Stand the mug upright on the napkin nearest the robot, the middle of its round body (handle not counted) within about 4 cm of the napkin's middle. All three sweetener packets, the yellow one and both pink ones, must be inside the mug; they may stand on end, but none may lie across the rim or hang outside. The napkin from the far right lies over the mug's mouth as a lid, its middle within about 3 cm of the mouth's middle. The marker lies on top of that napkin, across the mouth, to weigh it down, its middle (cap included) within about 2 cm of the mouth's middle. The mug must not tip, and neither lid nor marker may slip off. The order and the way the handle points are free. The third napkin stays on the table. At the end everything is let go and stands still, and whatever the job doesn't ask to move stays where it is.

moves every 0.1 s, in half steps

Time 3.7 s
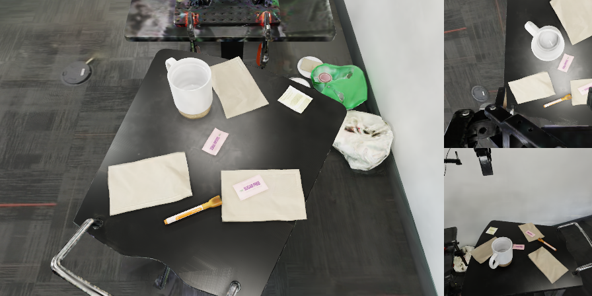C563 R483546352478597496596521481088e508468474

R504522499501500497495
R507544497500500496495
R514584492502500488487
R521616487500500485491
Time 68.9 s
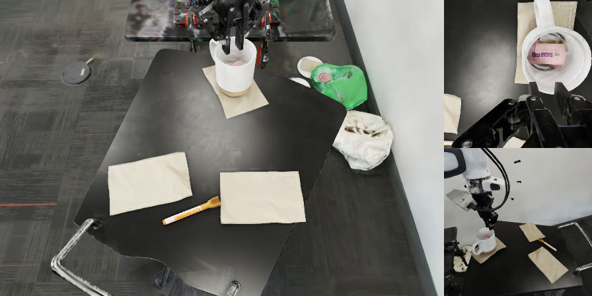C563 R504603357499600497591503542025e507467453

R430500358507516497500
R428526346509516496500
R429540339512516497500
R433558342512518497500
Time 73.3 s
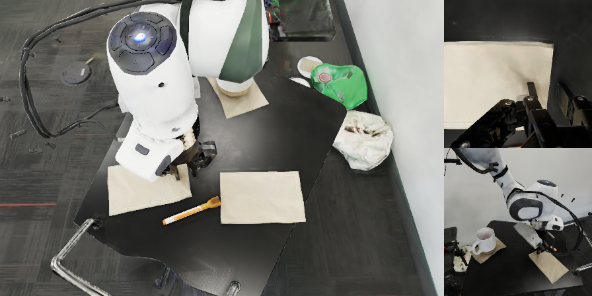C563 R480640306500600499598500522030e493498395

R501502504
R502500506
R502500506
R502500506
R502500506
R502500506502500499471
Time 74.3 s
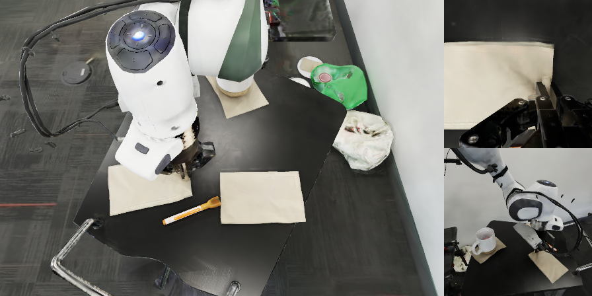C563 R480640306500600499597500522009e492498395

R501502502503500501491
R501502502503500501491
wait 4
R494474500
R486446497
R477404496
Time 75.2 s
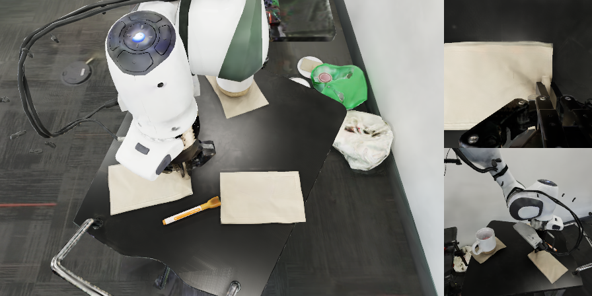C563 R480639307500600501597500522009e493498395

R470364490
R474328493
R481308501
R494300517
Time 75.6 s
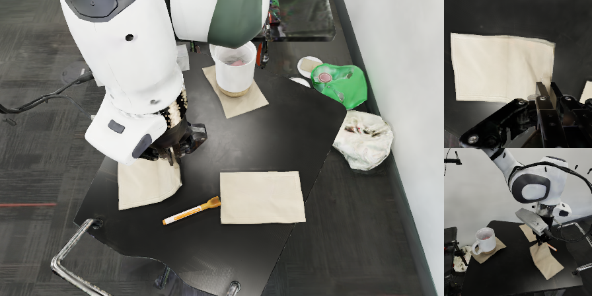C563 R477619306499600503598500521009e494489403

R506302530495498498491
R517316560495498498491
R526330587495498498491
R534366624494498496491
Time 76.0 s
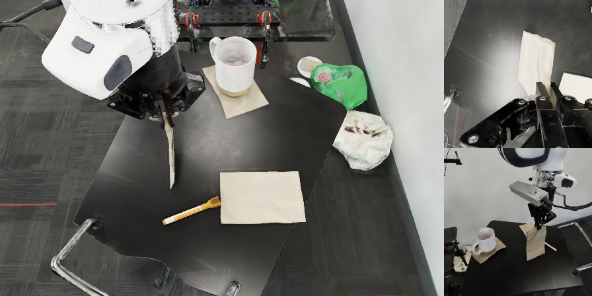C563 R478594313498600503598501522009e497478418

R538394650494498496491
R540422671494498496491
R542440681492498497491
R543448683492500497491
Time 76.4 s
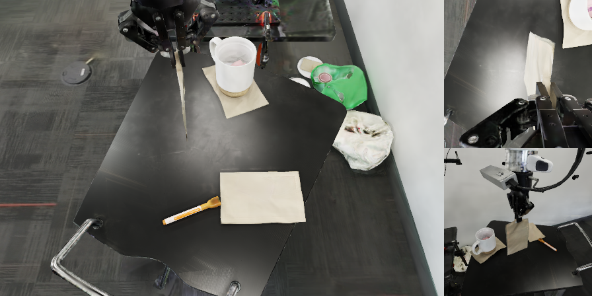C563 R483585335499600504598500522009e502469439

R541450679490500497491
R535454652490498497491
R529458626488498498491
R521466580488498498491
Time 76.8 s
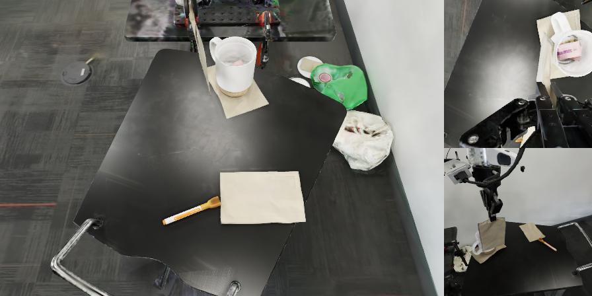C563 R487581356499600505598500522009e506466460

R514474542488498498491
R510480515490498497491
R508484499492498497491
R506486493492498497491
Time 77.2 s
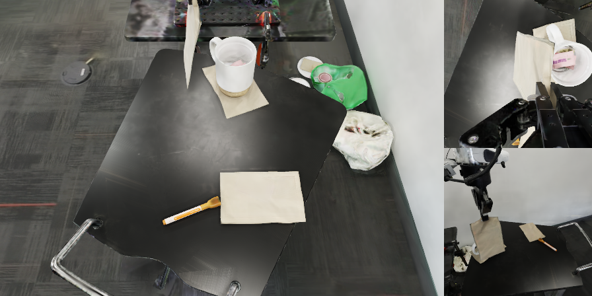C563 R488580361499600503598500522009e508467468

R505484491492498497491
R503484490493500499491
R501486491494500500491
R498492494
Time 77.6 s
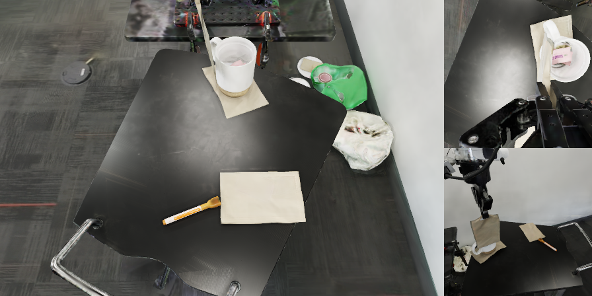C563 R489578360500600501597499522009e508467469

R496498495
R495502498
R496506500
R497506499
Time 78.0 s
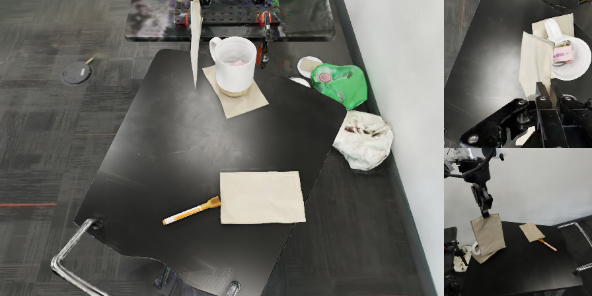C563 R488577360500600500597500522009e509467470

R500504500
hold
hold
hold
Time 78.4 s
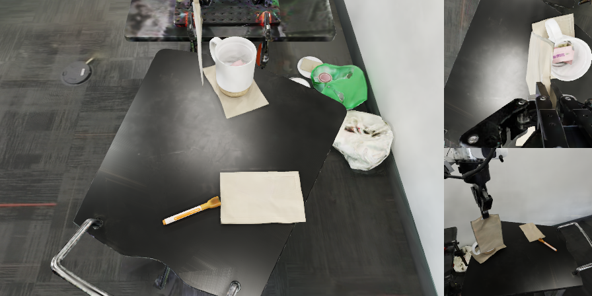C563 R488578360500600500597500522009e509467470

hold
hold
hold
hold
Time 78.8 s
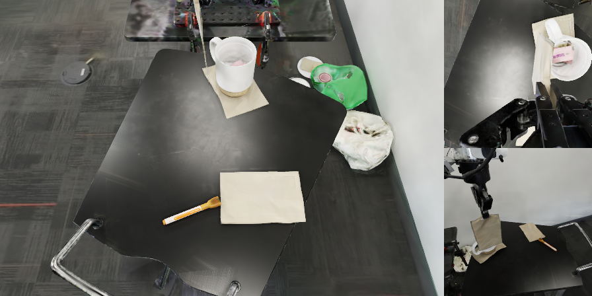C563 R488578360500600500597500522009e509467470

hold
hold
hold
hold
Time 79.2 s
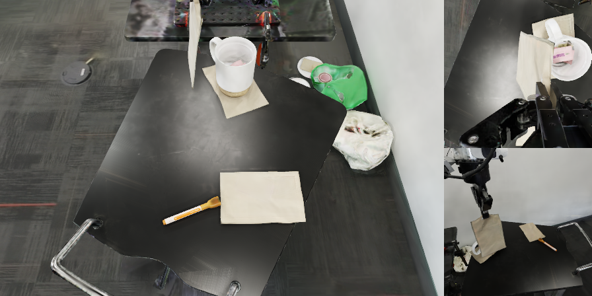C563 R488578360500600500597500522009e509467470

hold
hold
R522508502
R543516505
